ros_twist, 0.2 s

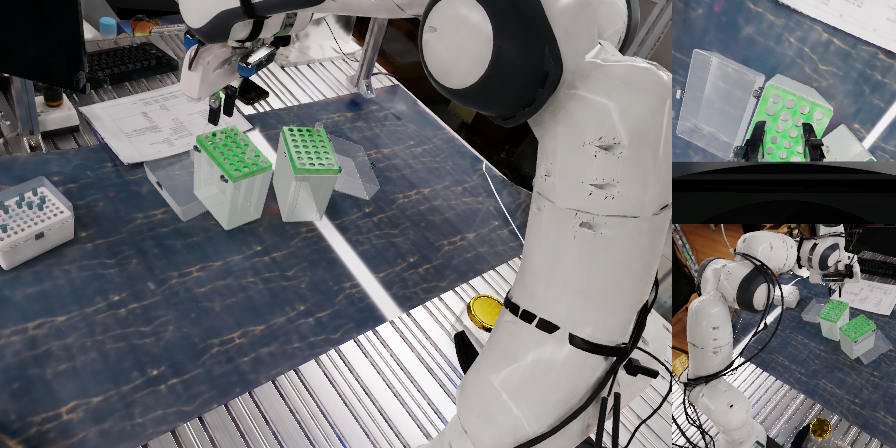R 657 36 190, 0 4 -100, 47 -88 -4, 30. Camera -51 442 774, 49 -53 -69, -55 -80 23

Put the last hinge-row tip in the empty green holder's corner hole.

twist: {linear: {x: 0.007, y: 0.037, z: -0.016}, angular: {x: -0.02, y: 0.01, z: 0.06}}
gripper: {position: 0.031}
